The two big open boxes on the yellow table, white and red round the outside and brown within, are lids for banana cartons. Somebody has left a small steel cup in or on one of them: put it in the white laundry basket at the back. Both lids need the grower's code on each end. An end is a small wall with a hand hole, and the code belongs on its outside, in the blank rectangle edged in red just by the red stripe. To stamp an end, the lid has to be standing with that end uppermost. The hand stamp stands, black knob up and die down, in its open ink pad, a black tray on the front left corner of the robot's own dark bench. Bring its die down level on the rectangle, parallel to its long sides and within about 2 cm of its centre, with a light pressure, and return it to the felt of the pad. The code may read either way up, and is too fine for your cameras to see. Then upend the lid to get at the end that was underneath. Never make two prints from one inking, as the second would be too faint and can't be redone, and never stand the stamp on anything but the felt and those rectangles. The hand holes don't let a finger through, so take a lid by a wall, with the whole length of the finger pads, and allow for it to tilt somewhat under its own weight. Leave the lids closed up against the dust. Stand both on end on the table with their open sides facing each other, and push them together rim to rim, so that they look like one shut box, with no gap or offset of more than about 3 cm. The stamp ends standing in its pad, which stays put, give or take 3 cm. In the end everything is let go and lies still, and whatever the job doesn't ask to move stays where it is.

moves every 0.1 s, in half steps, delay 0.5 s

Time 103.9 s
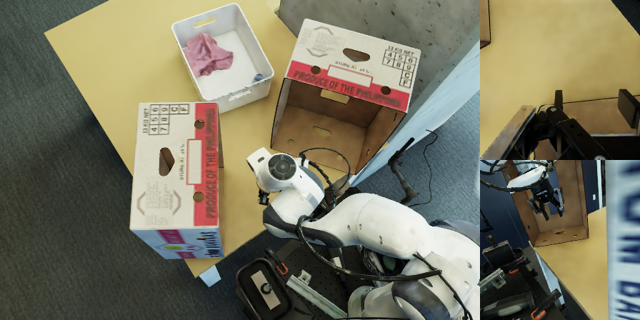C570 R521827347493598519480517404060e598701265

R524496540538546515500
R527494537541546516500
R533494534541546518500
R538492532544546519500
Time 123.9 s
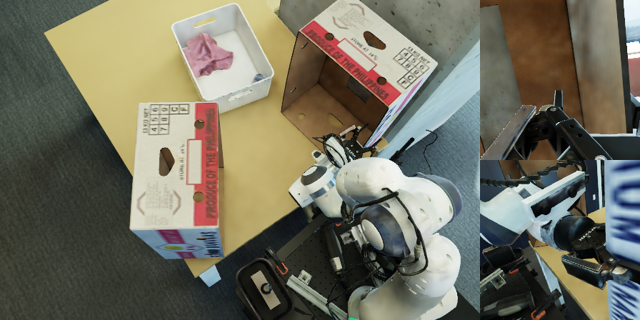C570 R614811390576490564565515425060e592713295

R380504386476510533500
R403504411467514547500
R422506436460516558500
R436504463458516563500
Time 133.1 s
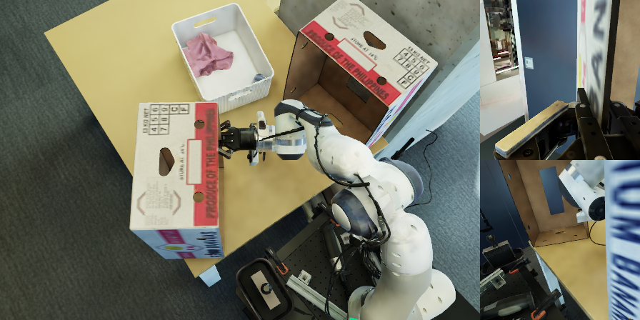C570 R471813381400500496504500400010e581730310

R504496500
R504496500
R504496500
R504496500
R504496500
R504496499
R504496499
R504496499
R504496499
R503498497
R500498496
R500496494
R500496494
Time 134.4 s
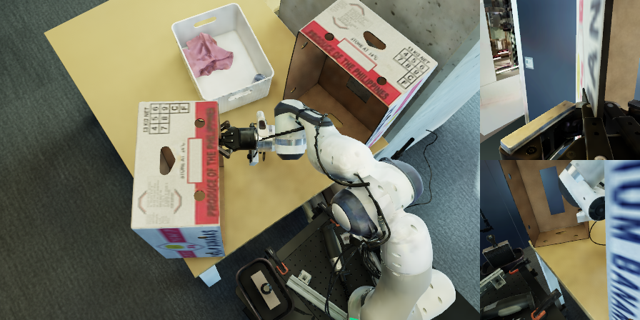C570 R471813382400500497503500400004e581730310

R500498494
R500498494
R500498494
R500498494
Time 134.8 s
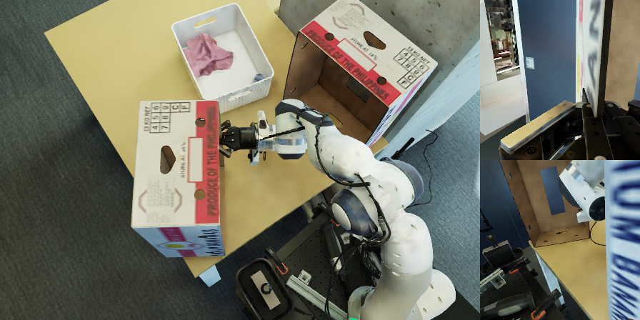C570 R471813382400500497503500400004e581730310

R500498494
R499498496
R499500496
hold
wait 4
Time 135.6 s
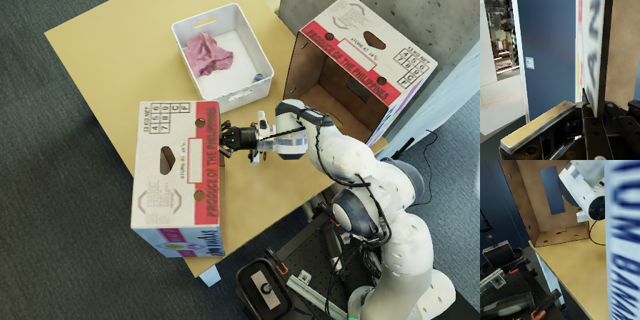C570 R471812382400500497503500400004e581729309

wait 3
R499486496498500501496
R499472496494500502496
R499442498489500504496
R500416500481500507496
R500386506469504510496
R502364510458506512496
R505368518446512510495
R508382525438516511493
R512406532435520508493
R516428535432520507493
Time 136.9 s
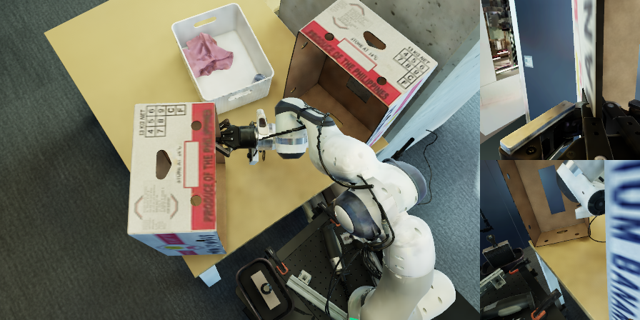C570 R470807381400499496504496400005e582727307

R518446536432520507493
R522454534430520508493
R524460529430518508493
R526462522430516508493
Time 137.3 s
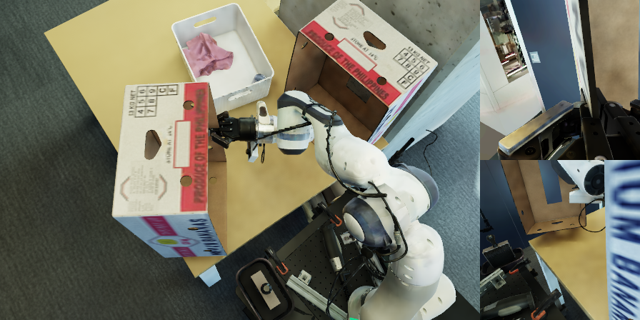C570 R470790381400496498503475403007e585720302

R528464511432512507493
R530466499431510505493
R530468484431508505493
R530470471431504505493
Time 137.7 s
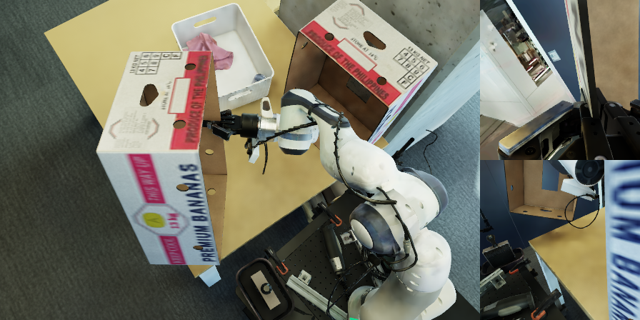C570 R472784384400496506497448415007e587716298

R531472458433502505493
R532474451432500503493
R535476441434496502493
R536476437434494502493
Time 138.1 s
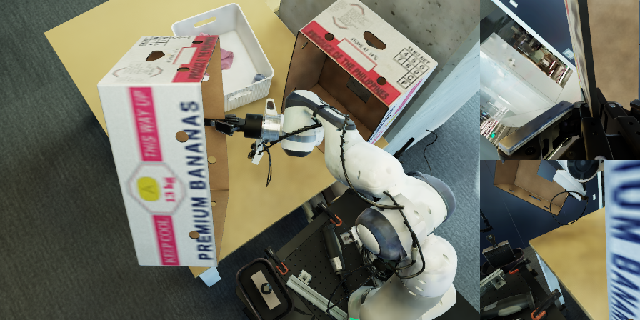C570 R475783383400498509495424435007e590713294

R537474434436494501493
R537472430437492503493
R538468427437492503493
R540466426438490505495
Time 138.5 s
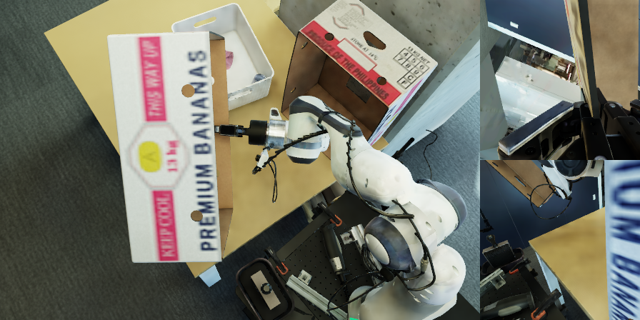C570 R478782376400501508496407462007e592709289

R543464428438490505495
R543464428439490504495
R543462428439490504496
R543462428441490504496
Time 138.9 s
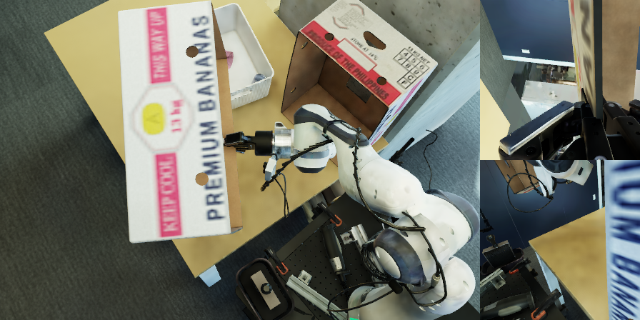C570 R483783365400506503494401492006e595706282

R545460429441490504496
R546460431441490504496
R547460434443490503496
R546460437443492503496
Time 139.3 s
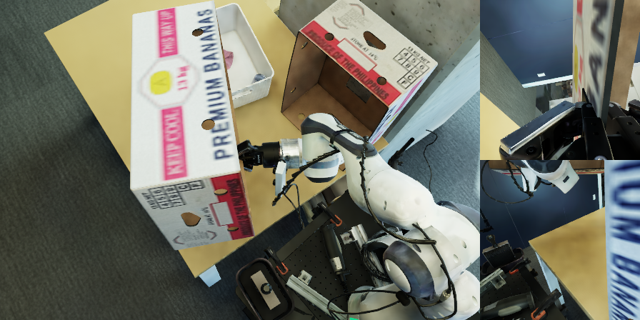C570 R488784352400508495491403523005e599703275

R548460441445492502496
R546460441445490502496
R547462443445490502496
R546464448445490502496
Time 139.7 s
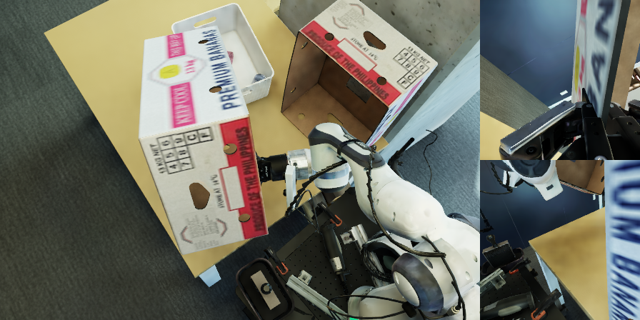C570 R494784339401507486486415551005e602701269

R546472452445492502496
R545476455447492501496
R543490462446492499496
R541502467446492499495
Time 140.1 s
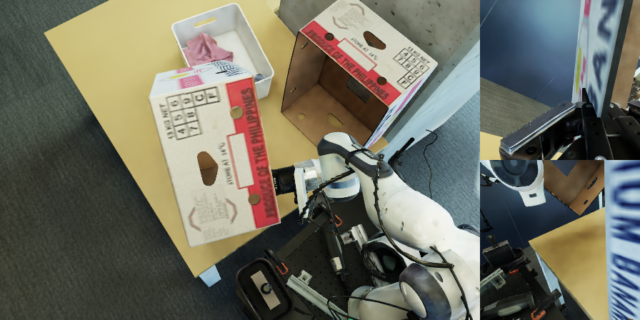C570 R500785328403505478480435573005e604700263

R533524481455494500495
R525542492463498504495
R513550510477500507495
R504550522488502509495
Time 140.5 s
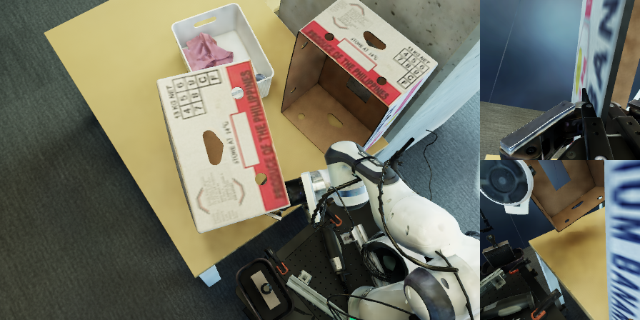C570 R507787317404501471473461588005e606699261

R498538533498502511495
R495524536503502514495
R494504539508502514495
R492488540508502516495
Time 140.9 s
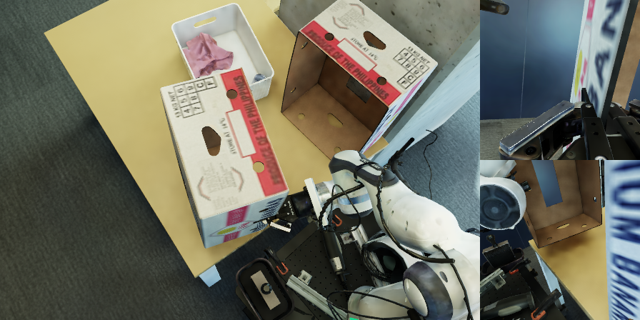C570 R512795309405500468468485594006e606700264

R492478540510502515495
R493474537510502513495
R493472537510502513495
R495474536510502513495
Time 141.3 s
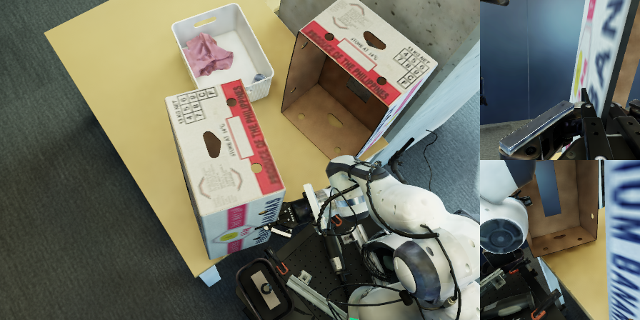C570 R513804307405499468468492594006e603702273

R495478532509502512494
R498488522505500509494
R497498510
hold
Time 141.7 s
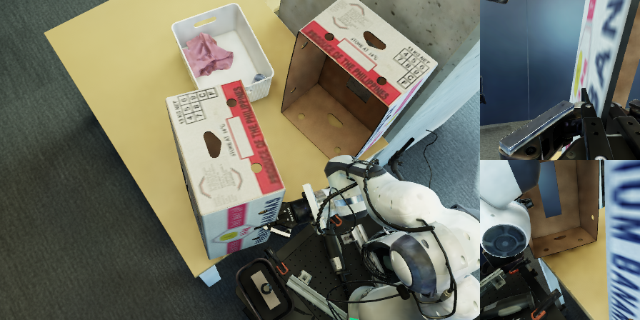C570 R513805308405498468468491594006e602703276

R499504496
R500502494
R500498496
R499496496
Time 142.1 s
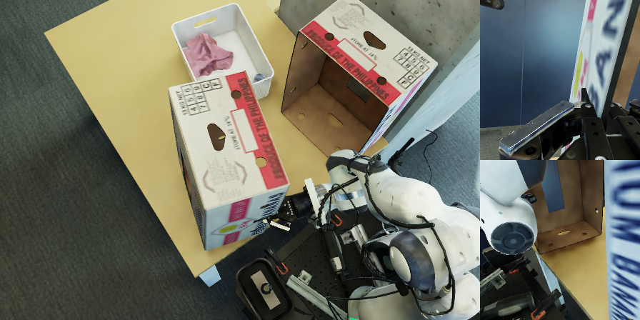C570 R513802313405494469470486594006e602703277

R499496496
R499496498
R499496498
R499496498
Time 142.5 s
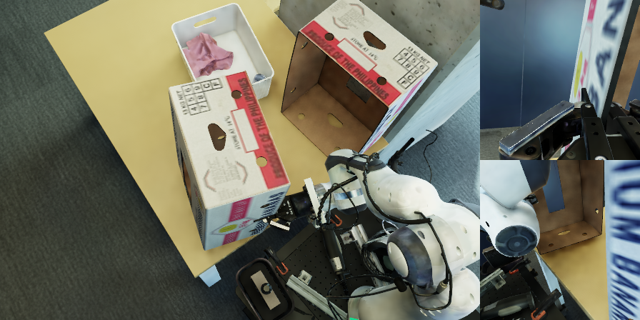C570 R512803313405494468469486594006e602704279

R499496498
R499496498
R499496498
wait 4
R501502497
R501504497
hold
hold
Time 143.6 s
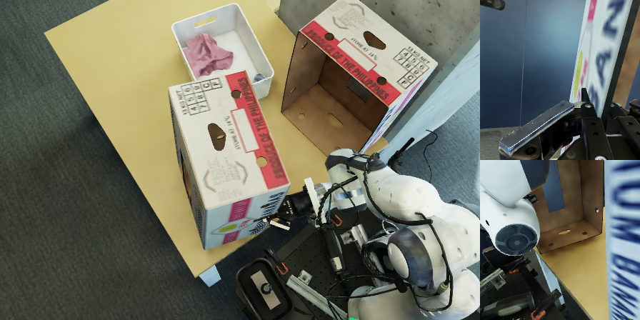C570 R512802313405494468469485594006e602704279

R503516501501502491494
R504528505503504486494
R505542507505504485494
R504548505505502485494
R503546503505502490494
R501544502503500492494
R499538503
R497536503
R496532506
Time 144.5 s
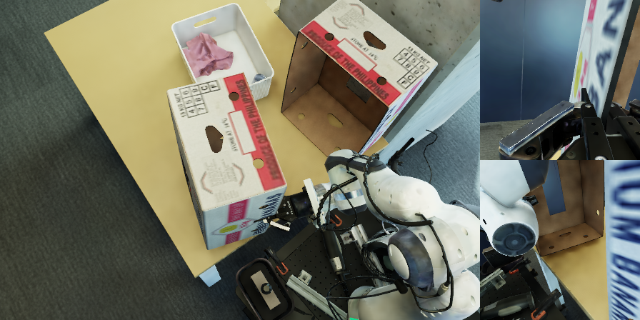C570 R513805313405498469469486594006e602703278

R496528506
R496524506506500500494
R497522508506500500494
R497522508506500500540
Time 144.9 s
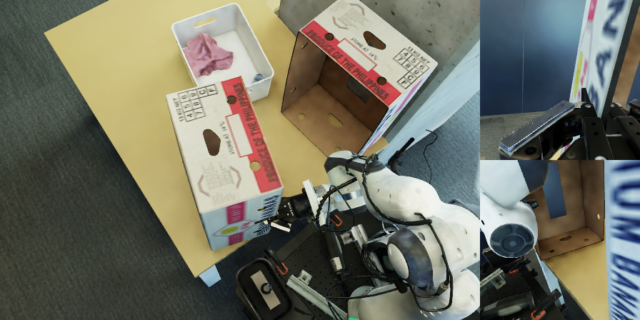C570 R514808313405501469469487594006e602704279

R497522508506500500540
R495520508504500499540
R497520508499500498540
R497520503497502497533
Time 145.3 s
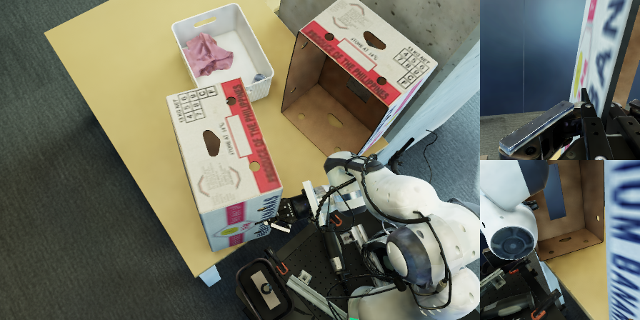C570 R514809312405501469469488594006e601704280

R500518500497502497523
R499514498497502497514
R500508500
hold
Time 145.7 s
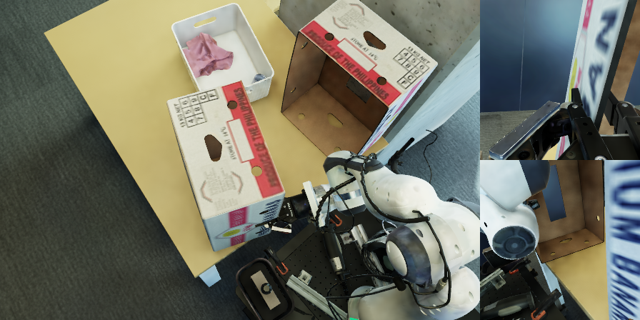C570 R513810313405501469469483594032e601704280

hold
hold
R499496503
R498496501
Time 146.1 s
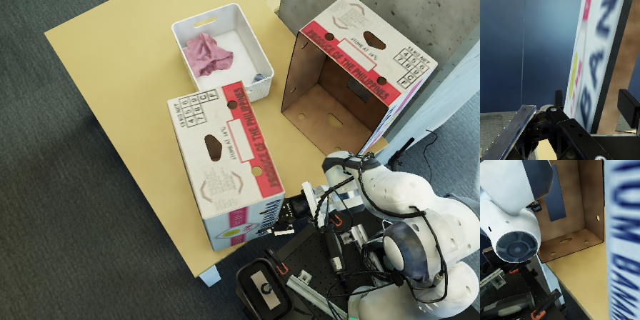C570 R513812313405501469469485594060e600705283

R500496500
R500496500
R502496499
R502496499
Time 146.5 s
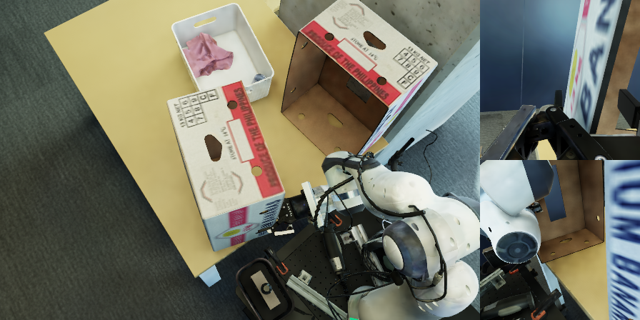C570 R513813313405502469469485594060e600705283

R502496499
R502496499
hold
hold
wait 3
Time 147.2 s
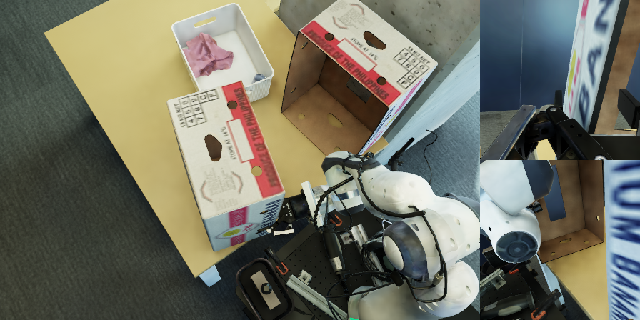C570 R513812314405502470470485594060e600705283

hold
hold
hold
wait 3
R517500506
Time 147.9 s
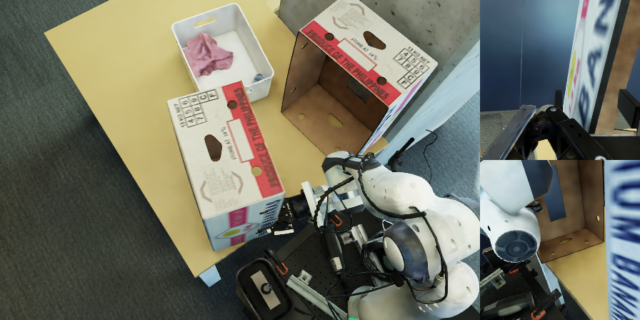C570 R513812313405502470470485594060e601705282

R537500513
R571500524498498501500
R605496532
R632472535504496500528
R645448536512494498528
R633410521526492494524
R616378506537488490514
R595346491550482491505
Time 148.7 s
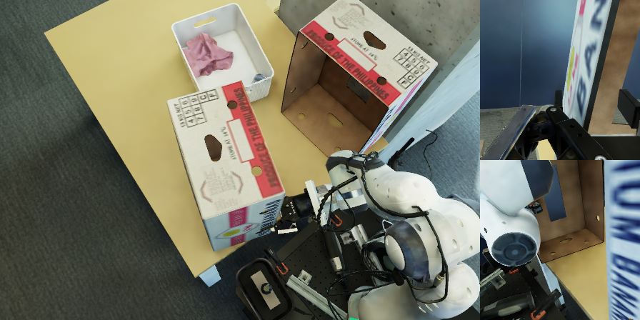C570 R518813315405504470470485594060e602705282

R583328476558476490500
R569318469564470494500
R561314470569464495500
R543320477568458497500
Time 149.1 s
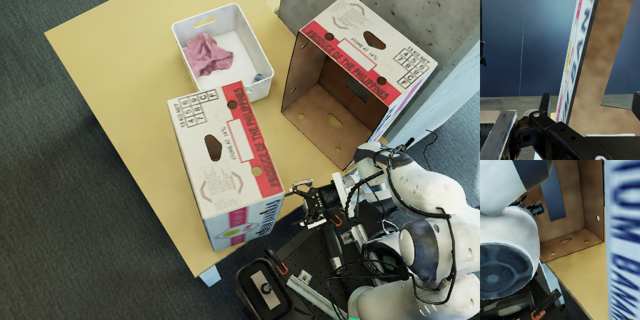C570 R538808321405509470469479593086e609703275

R527330485568452497500
R502348499564444499500
R484364513562438499500
R461382528558432499500
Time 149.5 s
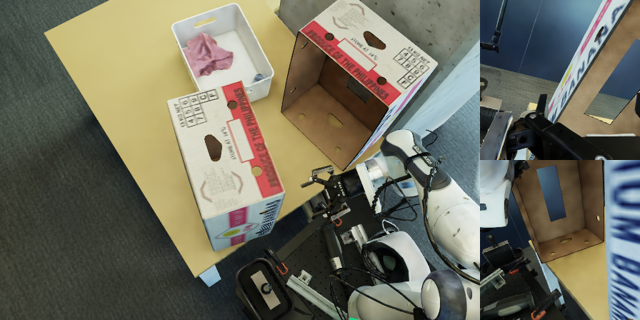C570 R548784321409522465459454579089e614699249

R448396542556430500500
R433412554553428499500
R423426562551428498500
R417442567546432497500
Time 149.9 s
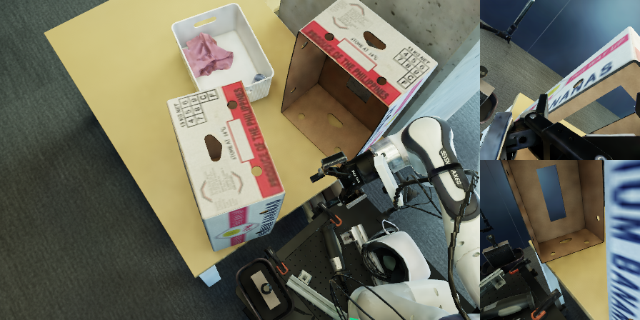C570 R550756318416536459446432549089e617702233

R414452570543436496500
R411464569543440494500
R410472567543442494500
R402482564545444493500
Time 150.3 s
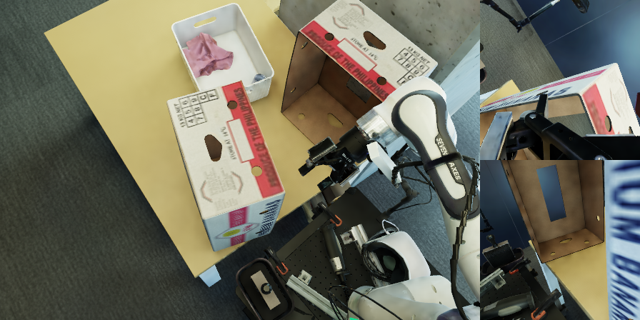C570 R540736320429550451438422510089e617701239

R395488562545446495500
R384500560547448495500
R372508563552450495500
R359520563555452493500
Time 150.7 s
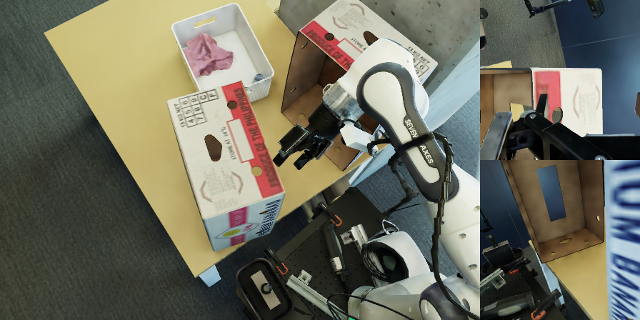C570 R525725325442562448440424476089e611699254

R348528561558454495500
R342538557560456494500
R339546554560456494500
R344556550561460491500
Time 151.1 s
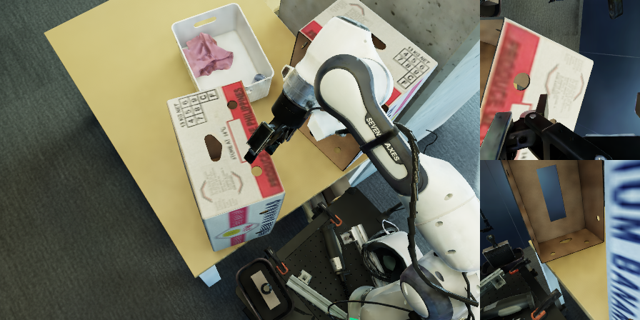C570 R508719328453575453448434447089e603700265

R347564549560462489500
R355578546560466488500
R362586543558468484500
R373604543559470479500
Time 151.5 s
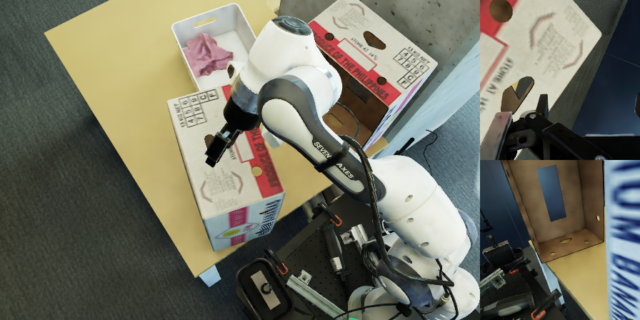C570 R487719329463587469459454421089e591704274

R382616544557474476500
R396636547555476470500
R409650548551478465500
R428668552547482460500
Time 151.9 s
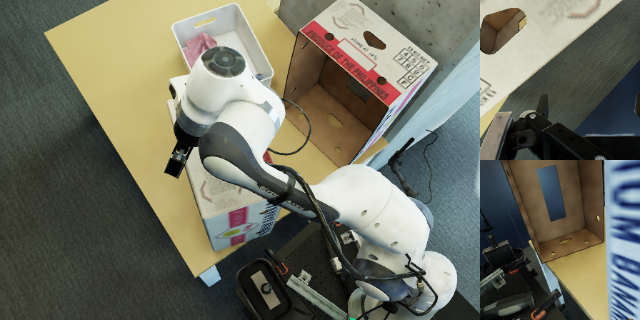C570 R465724329469595493471483406089e577710278

R441680557545486457500
R459692561540490454500
R475702561538492453500
R492712561533496453500
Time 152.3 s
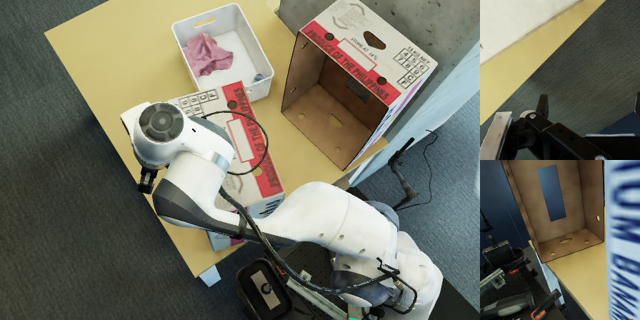C570 R448735329477596517480513403089e566716276

R504718561531498454500
R518720557528500455500
R527718554526500456500e444574494
R538716548526500456500e447574491
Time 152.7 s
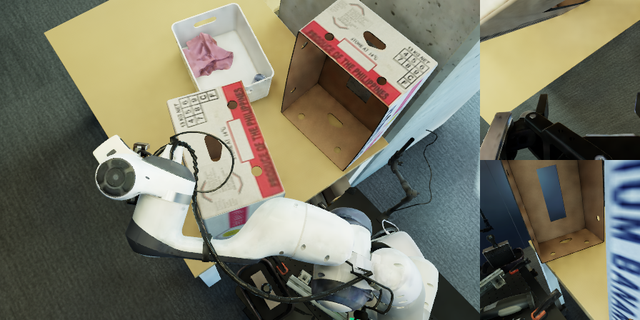C570 R439757332492593537490536407089e556724274

R544714541526500456500
R549712532524500456500
R553712527523500459500
R557710525523498459500
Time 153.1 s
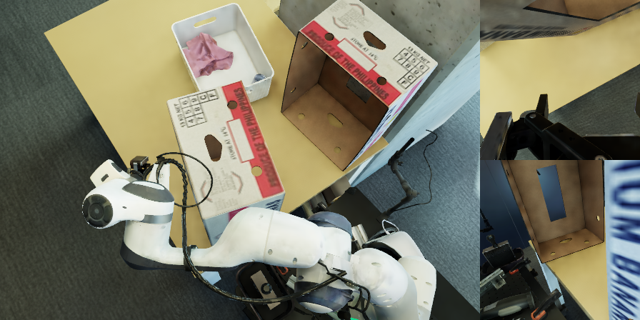C570 R438784336509587548498549413089e548733274

R562708521523498459500
R562692517524498463500
R561678513523496465500
R556652512522496468500
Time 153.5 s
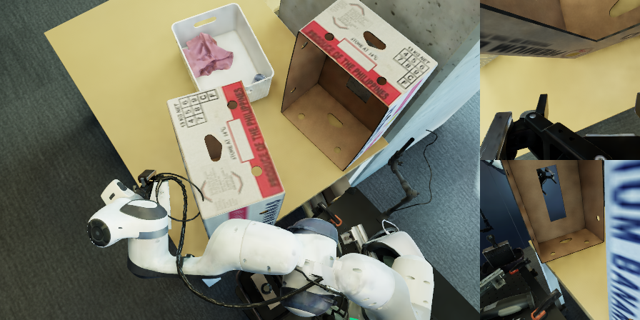C570 R442812338524579556505556417089e541742272

R552632512519496471500
R544604515517496476500
R540584519514496480500
R530556523512496482500
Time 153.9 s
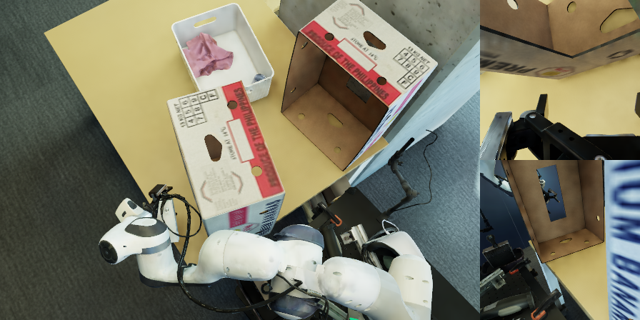C570 R449839337536570561513561422089e536753270

R524540523509496484500
R520530524508496486500
R519526522508496486500
R519526522508496486500
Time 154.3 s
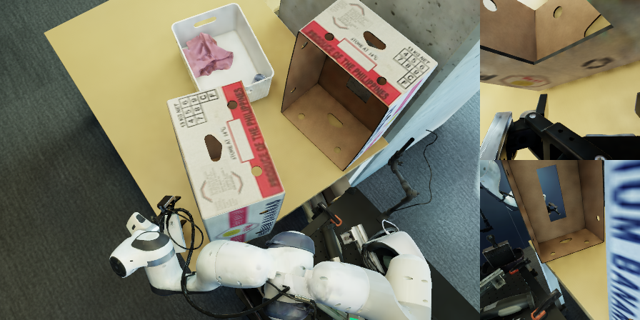C570 R454856335541563566518565426089e533762268

R519526522508496486500
R518526519506498487500
R513518512503498490500
R506508504502498493500
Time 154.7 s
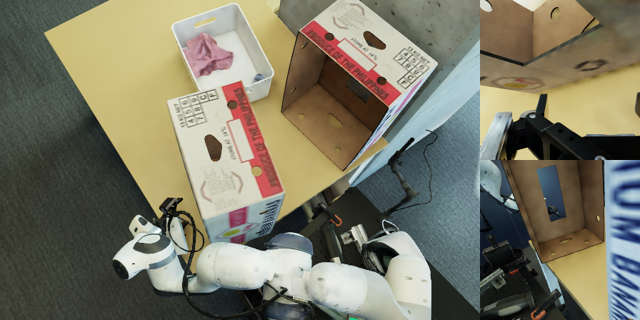C570 R455859335542561567519566427089e532764268

R502496499
R499490498
R499490498
R502496499
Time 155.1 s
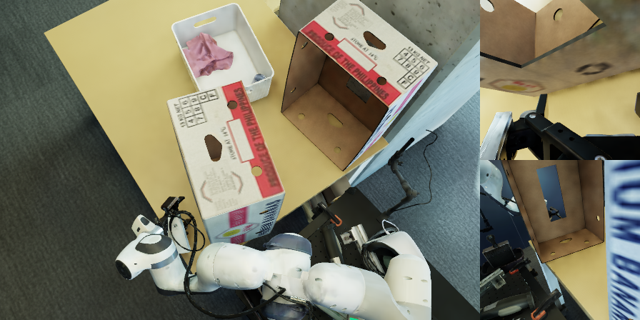C570 R457862338543558569522567429089e532766268

hold
R504502500
R504502500
R504502499
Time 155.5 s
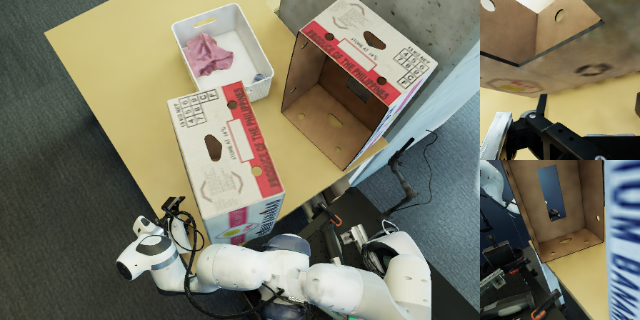C570 R457862338544556570525567430089e531768268

R504502499
R504502499
R504502499
R504502499
R504502499
R504502499
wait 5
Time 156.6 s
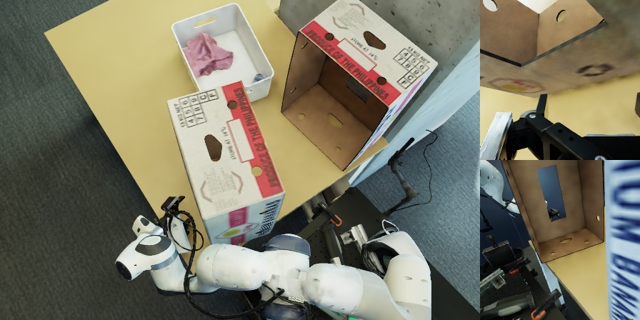C570 R457862338544556570525567430089e531768268

R513498501
R526498505
R541500512
R551500516
R550500517
R543496516502496506500
R539494513504492505500
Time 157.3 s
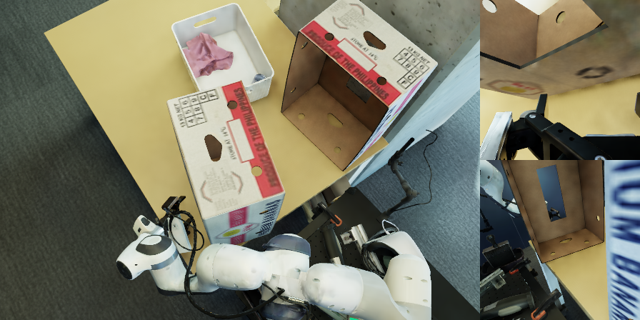C570 R458862339545556570525567430089e531767268

R539494513504490505500
R553494516506488504500
R566496521505488502500
R574496525505486502500
